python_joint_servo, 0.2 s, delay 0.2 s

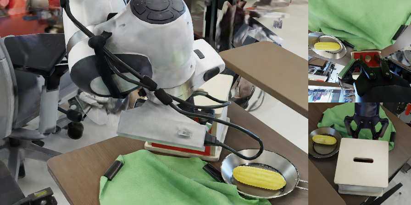R joints -1 44 21 -118 31 183 -64, 617 204 57, 30 30 -91, -70 71 0, 51. Camera 211 -428 592, 42 74 -52, 87 -49 0
arm.servo_j([-0.023, 0.772, 0.366, -2.059, 0.542, 3.188, -1.124])
arm.gripper.move(0.051)

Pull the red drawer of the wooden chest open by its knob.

arm.servo_j([-0.011, 0.771, 0.352, -2.058, 0.534, 3.187, -1.103])
arm.gripper.move(0.052)
